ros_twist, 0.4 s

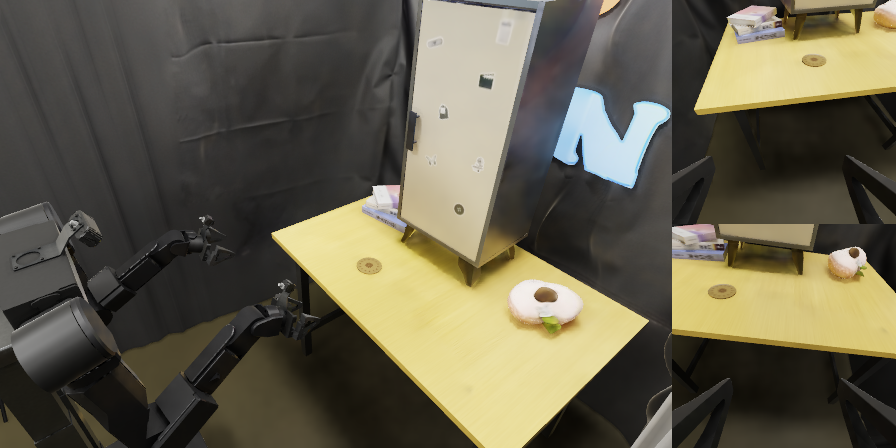R 618 -164 196, 92 -3 -39, 1 -99 11, 83. L 578 256 190, 90 -14 -41, -17 -99 -3, 99. Base. Camera 197 -842 1035, 50 65 -56, 79 -61 0

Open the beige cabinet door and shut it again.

right_twist: {linear: {x: 0.029, y: 0.138, z: 0.233}, angular: {x: 0.08, y: -0.29, z: 0.06}}
right_gripper: {position: 0.073}
left_twist: {linear: {x: -0.029, y: -0.005, z: 0.225}, angular: {x: -0.13, y: -0.25, z: -0.24}}
left_gripper: {position: 0.099}
cmd_vel: {linear: {x: 0.000, y: 0.000}, angular: {z: 0.000}}
